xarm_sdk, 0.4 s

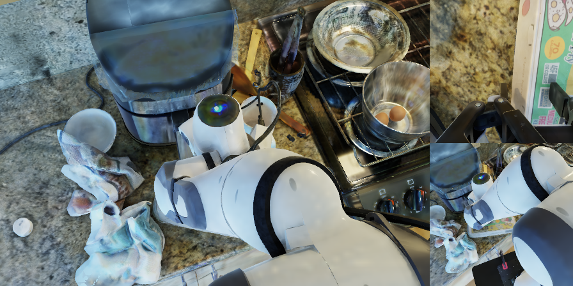R 408 98 76, -2 1 -100, -98 19 2, 50. Camera 57 113 1070, 42 -1 -91, -3 -100 0
arm.set_servo_cartesian([408.1, 97.8, 76.4, 178.7, 0.2, -100.7])
arm.set_gripper_position(491)

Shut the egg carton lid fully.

arm.set_servo_cartesian([410.7, 98.3, 71.6, 180.0, 0.0, -101.3])
arm.set_gripper_position(493)
